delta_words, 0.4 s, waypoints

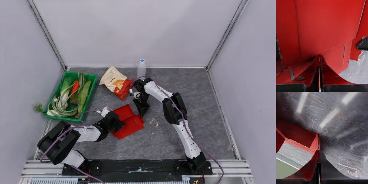R 35 961 470, -27 90 -34, 81 40 43, 1. L -78 965 418, 32 69 65, 66 -65 37, 0. Camera 981, 1 83 56, 100 -2 0

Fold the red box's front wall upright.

R left 2 up 2 near 3 tipleft 1 close 1 L left 4 down 7 near 5 tipnear 1 tipleft 1
